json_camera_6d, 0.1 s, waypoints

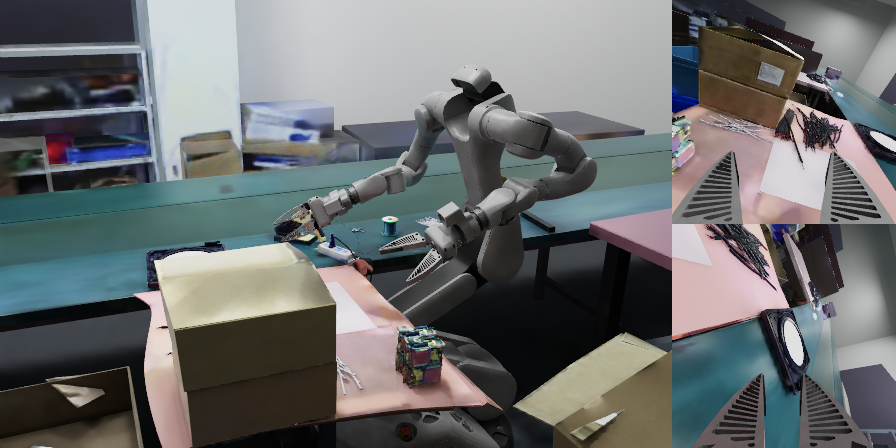R -173 21 2036, -89 44 -10, -43 -90 -9, 48. L 153 107 1635, -86 46 -20, -46 -55 70, 119. Camera 822, 0 -94 -34
{"right": {"position": [-0.173, 0.021, 2.036], "rotation": [0.132, 0.032, -0.991, -0.428, -0.900, -0.086], "gripper": 0.048}, "left": {"position": [0.153, 0.107, 1.635], "rotation": [-0.210, -0.693, -0.689, -0.456, -0.554, 0.696], "gripper": 0.119}}

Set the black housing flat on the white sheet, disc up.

{"right": {"position": [-0.273, 0.065, 2.020], "rotation": [0.233, 0.307, -0.923, -0.335, -0.865, -0.373], "gripper": 0.040}, "left": {"position": [0.153, 0.107, 1.635], "rotation": [-0.210, -0.693, -0.689, -0.456, -0.554, 0.696], "gripper": 0.119}}
